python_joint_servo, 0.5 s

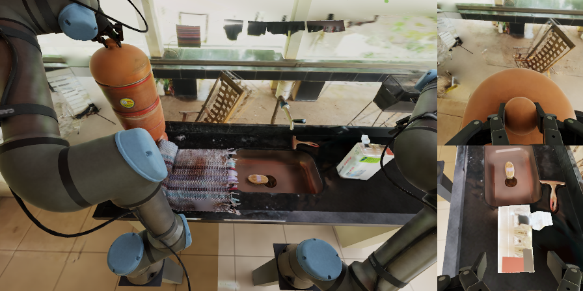R joints -131 -125 -50 -114 108 -130, 454 -769 275, -2 47 -88, 100 -6 -6, 88. L joints -64 -96 -61 -81 82 14, 641 436 583, 57 10 -82, 17 -99 -1, 44. Camera -97 21 894, 63 0 -78, 2 -100 2
right.servo_j([-2.286, -2.185, -0.874, -1.998, 1.884, -2.272])
right.gripper.move(0.088)
left.servo_j([-1.114, -1.671, -1.057, -1.410, 1.433, 0.248])
left.gripper.move(0.044)

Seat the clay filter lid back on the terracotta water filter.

left.servo_j([-1.114, -1.663, -1.080, -1.392, 1.432, 0.248])
left.gripper.move(0.004)
